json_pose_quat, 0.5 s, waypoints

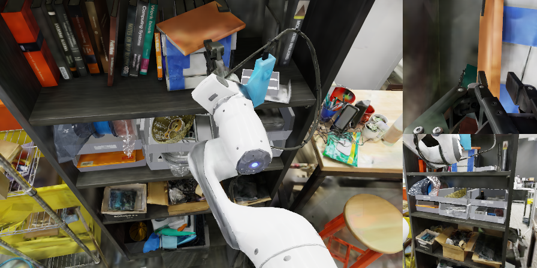R 572 61 678, 93 36 9, 9 0 -100, 31. Camera -16 3 1053, 63 8 -77, 13 -99 1
{"arm": {"position": [0.572, 0.061, 0.678], "rotation": [0.601, -0.563, 0.374, -0.428], "gripper": 0.031}}

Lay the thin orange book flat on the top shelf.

{"arm": {"position": [0.604, 0.072, 0.684], "rotation": [0.609, -0.553, 0.387, -0.417], "gripper": 0.029}}
